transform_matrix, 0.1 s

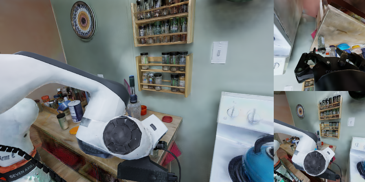R 306 -385 116, 66 26 -71, -35 94 2, 88. Camera -70 -618 519, 77 54 -35, 54 -83 -9
matrix: -0.667 -0.349 0.658 0.306 -0.237 0.937 0.256 -0.385 -0.706 0.015 -0.708 0.116; gripper: 0.088

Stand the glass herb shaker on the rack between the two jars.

matrix: -0.603 -0.343 0.720 0.326 -0.223 0.939 0.260 -0.389 -0.766 -0.003 -0.643 0.108
